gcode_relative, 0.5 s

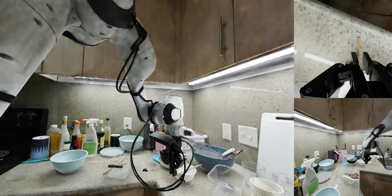R 557 -201 82, 0 0 -100, 57 82 0, 16. Camera -23 -292 374, 93 37 8, 37 -93 3

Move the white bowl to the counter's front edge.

G91 G1 X58.8 Y34.1 Z15.6 A-14.8 B9.6 C25.0 S28.0
